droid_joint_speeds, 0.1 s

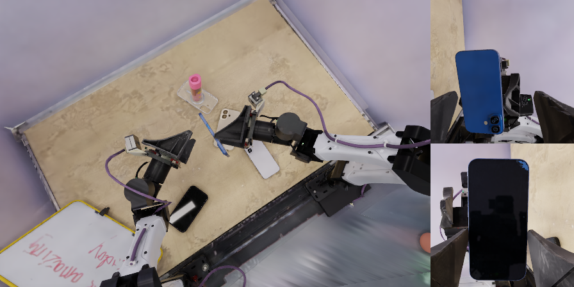R joints 32 82 26 47 -13 84, 305 -36 180, 70 69 -17, -7 -17 -98, 71. L joints -18 98 35 63 38 -90, 346 48 204, 55 -84 0, 1 0 100, 90. Camera 185 62 837, 17 -11 -98, -54 -84 0

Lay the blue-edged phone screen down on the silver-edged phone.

[0.10, 0.13, 0.03, 0.18, 0.07, 0.12, 0.36, 0.00, -0.01, 0.00, 0.00, 0.00, 0.00, 0.00]
